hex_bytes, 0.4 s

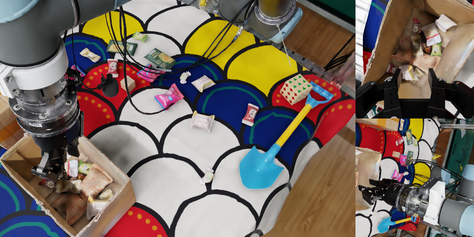R -192 564 214, -8 99 -12, 25 14 96, 47. Camera 744, 4 87 49, 100 -4 0

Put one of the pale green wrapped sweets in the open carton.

42792170F7B380A42B753
